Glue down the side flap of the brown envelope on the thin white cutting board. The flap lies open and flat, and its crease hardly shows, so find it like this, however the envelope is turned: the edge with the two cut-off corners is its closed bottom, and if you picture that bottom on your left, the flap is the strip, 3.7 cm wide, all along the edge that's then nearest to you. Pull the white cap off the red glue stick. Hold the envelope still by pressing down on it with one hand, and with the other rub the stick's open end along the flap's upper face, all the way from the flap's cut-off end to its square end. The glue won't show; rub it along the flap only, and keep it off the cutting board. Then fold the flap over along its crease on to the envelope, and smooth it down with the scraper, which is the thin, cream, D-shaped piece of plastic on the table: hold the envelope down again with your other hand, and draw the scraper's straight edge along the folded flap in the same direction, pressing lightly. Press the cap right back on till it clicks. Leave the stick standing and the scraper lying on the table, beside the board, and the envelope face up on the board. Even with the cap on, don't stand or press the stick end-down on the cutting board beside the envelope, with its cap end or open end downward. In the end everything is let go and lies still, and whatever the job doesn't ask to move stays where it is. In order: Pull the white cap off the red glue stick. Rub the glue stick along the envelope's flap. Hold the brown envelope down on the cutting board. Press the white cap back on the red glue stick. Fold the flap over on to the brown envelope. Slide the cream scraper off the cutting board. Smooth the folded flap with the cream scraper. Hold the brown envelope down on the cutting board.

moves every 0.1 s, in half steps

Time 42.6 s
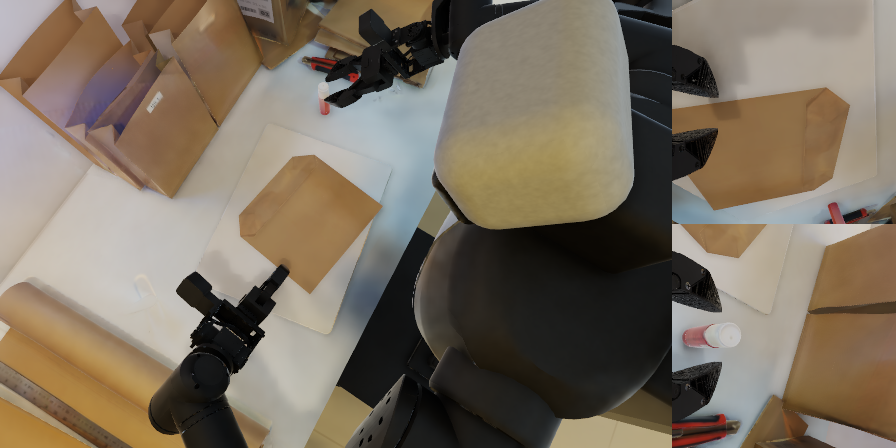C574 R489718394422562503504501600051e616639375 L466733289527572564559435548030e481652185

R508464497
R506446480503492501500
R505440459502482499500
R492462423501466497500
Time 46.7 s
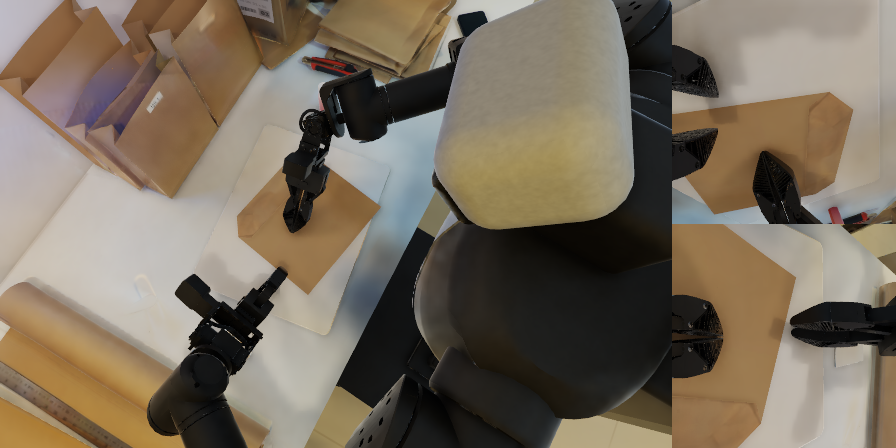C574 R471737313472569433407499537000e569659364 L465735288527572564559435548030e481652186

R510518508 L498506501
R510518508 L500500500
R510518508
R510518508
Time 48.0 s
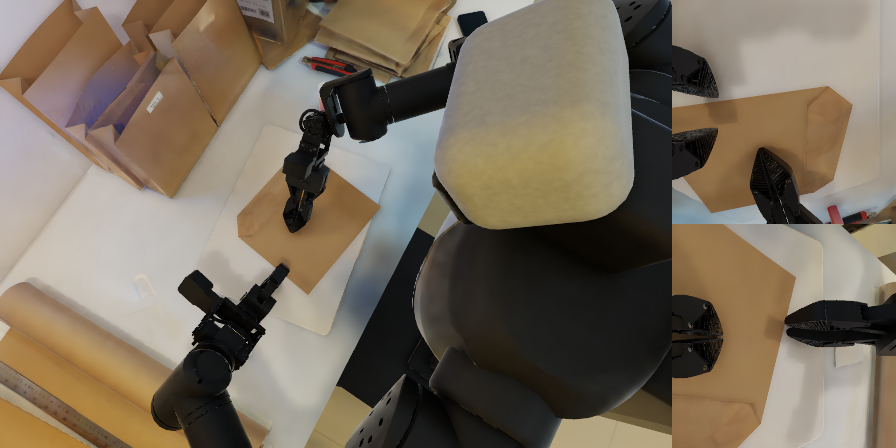C574 R471737313472569433407499537000e569659364 L466735290527572564559435548030e482653187

R510518508 L509506506
R510518508 L509506506
R510518508 L508506505
R510518508 L508504505
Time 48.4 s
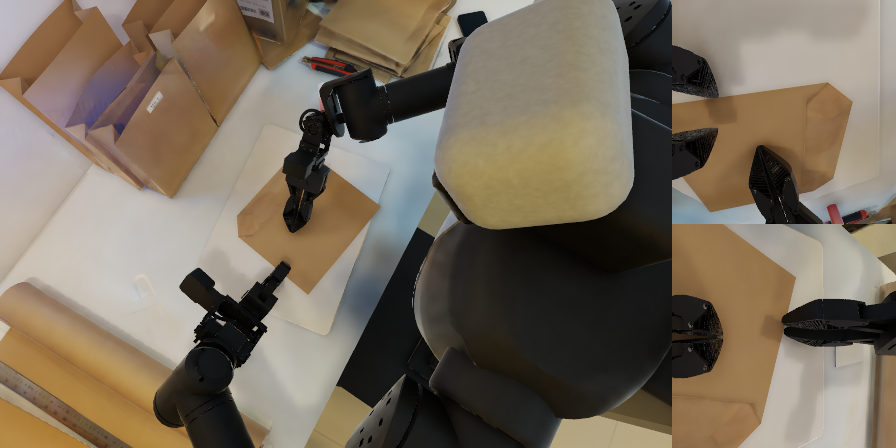C574 R471737313472569433407499537000e569659364 L467735291527572564559435548030e482654187

R510518508 L510502505
R511518507 L511500507
R511518507 L510500505
R510518505 L512500504
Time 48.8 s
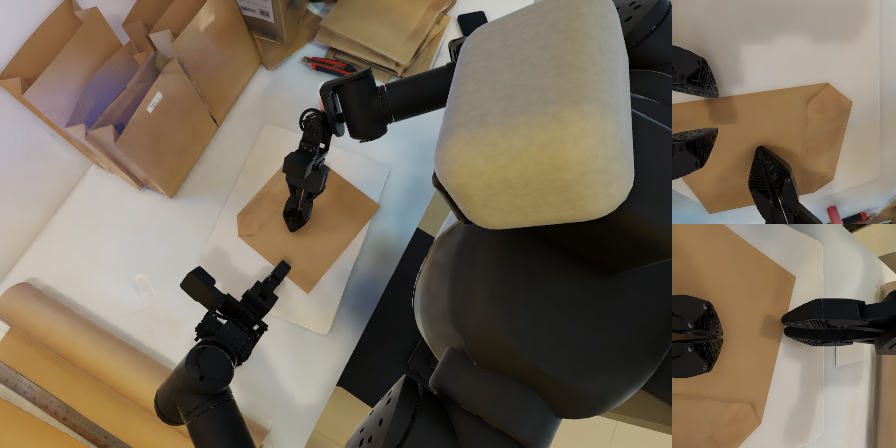C574 R471737313472569433407499538000e569659364 L467735291526573564560436548030e482654188

R510518505 L511498503
R510518505 L511498503
R510518505 L500500500500500500500
R510518505
R510518505
R510518505
R510518505
R510518505
R510518505
R510518505
R510518505
R510518505
R510518505
R510518505
R510518505 L503498501
R510518505 L506494501
R510518505 L508486505
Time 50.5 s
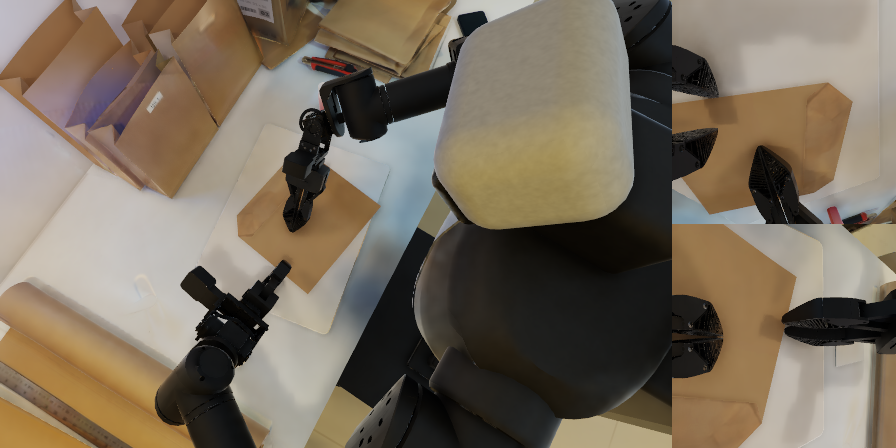C574 R471737313472569433407499538000e569659364 L467735291525573563560437549030e482654187

R510518505 L511482507
R510518505 L517478513
R510518505 L517478516
R510518505 L515482524
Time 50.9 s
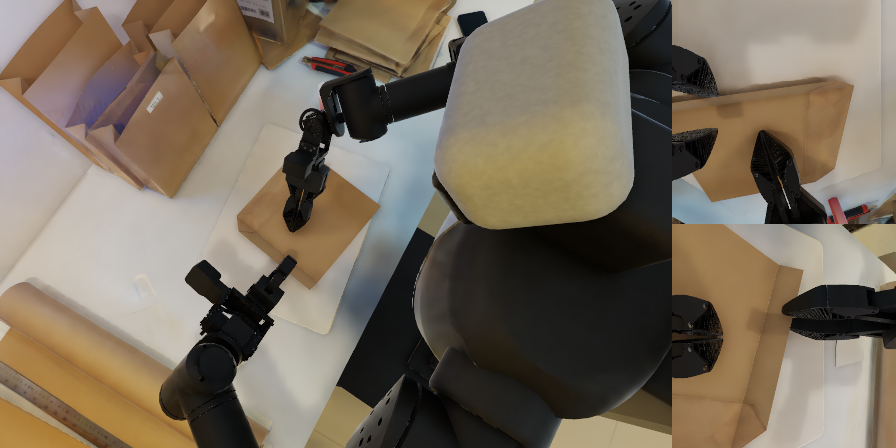C574 R471737313472569433407499538000e569659364 L471731294526573563560436549030e483655187

R510518505 L518486529
R510518505 L522494531
R510518505 L522502531
R510518505 L518508529
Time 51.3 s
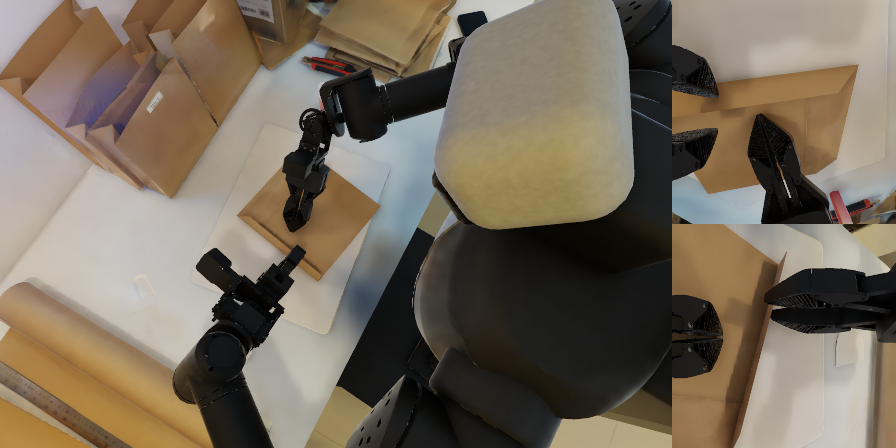C574 R471737313472569433407499538000e569659364 L476731299527573563560436548030e484657190

R510518505 L513512525
R510518505 L504512514
R510518505 L500506507
R510518505 L495492503
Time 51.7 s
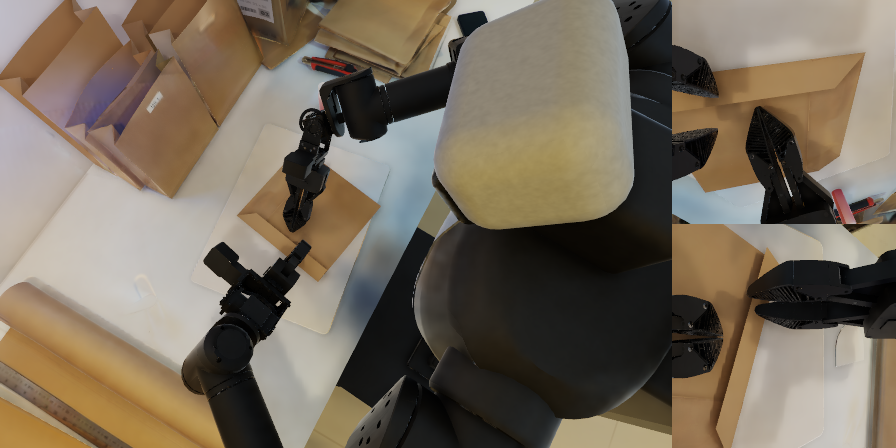C574 R471737313472569433407499538000e569659364 L478732302527572564560436548030e485659192

R510518505 L494478501
R510518505 L494472501
R510518505 L491476501e504502500
R510518505 L493486500e506504501
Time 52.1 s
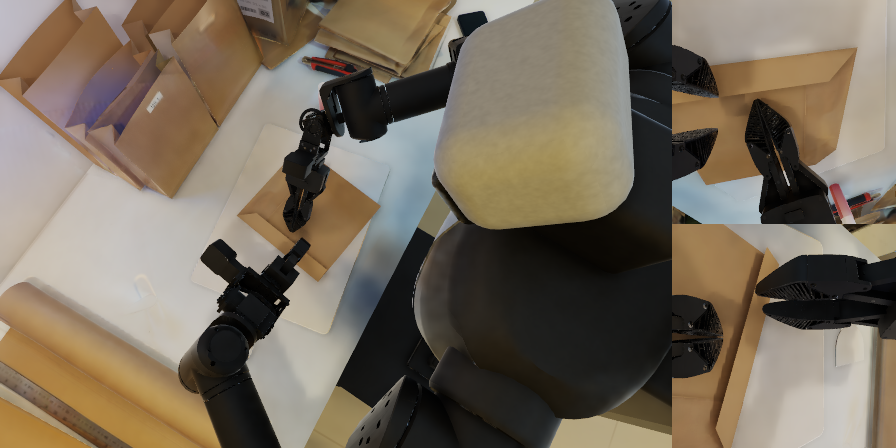C574 R471737313472569433407499538000e569659364 L477728302526573563560436548030e485659192

R510518505 L494492501
R510518505 L496498500
R510518505
R510518505
R510518505
R510518505
